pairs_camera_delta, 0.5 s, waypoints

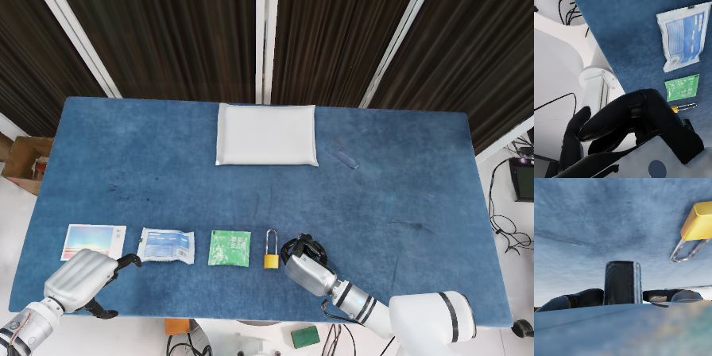R 89 153 838, 3 -40 92, -99 -14 -3, 36, tips -17 93 120, -31 124 141, -33 83 89, -45 83 72, -61 80 64. L -279 217 687, 45 50 75, 35 -86 36, 87, tips 4 77 137, 15 150 145, 23 84 90, 37 81 75, 53 79 68. Camera 885, 3 -38 -92

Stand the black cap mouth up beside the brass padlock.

R: position x=-5 y=+11 z=+13 rotation rx=+5.7 ry=+2.0 rz=-4.8 grip=-36 index index_x=+0 index_y=+0 index_z=+0 | L: position x=+0 y=+0 z=+0 rotation rx=-0.5 ry=+0.5 rz=-0.3 grip=+6 thumb thumb_x=+0 thumb_y=+1 thumb_z=-1 index index_x=+0 index_y=-1 index_z=+0
